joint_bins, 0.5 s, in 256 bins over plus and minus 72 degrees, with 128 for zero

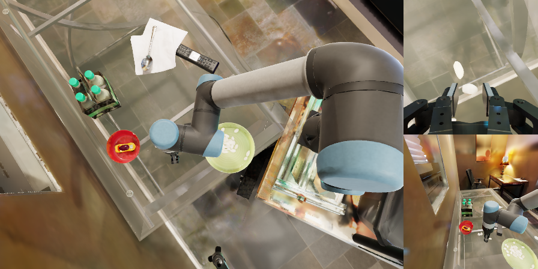R joints -164 -65 116 -141 -90 -199, 472 272 22, 0 0 -100, -57 82 0, 29. Camera 335 338 975, 7 -15 -99, -91 -42 0

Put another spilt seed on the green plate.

129 120 133 131 128 129 52
